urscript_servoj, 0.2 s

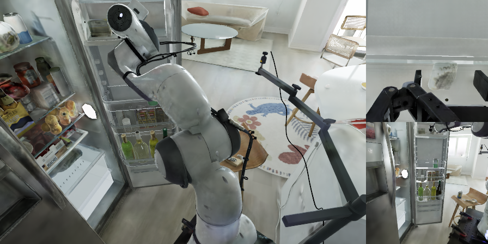R joints -20 12 -5 -72 -32 146 33, 701 -374 1498, 66 -64 -38, 69 72 -1, 70. Camera -34 215 1778, 46 -59 -67, -79 -61 0
servoj([-0.3553, 0.2078, -0.0863, -1.2485, -0.5614, 2.5441, 0.5806])
rq_move(51)

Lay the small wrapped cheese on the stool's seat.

servoj([-0.3841, 0.3405, -0.0885, -1.0934, -0.5235, 2.5823, 0.5492])
rq_move(53)
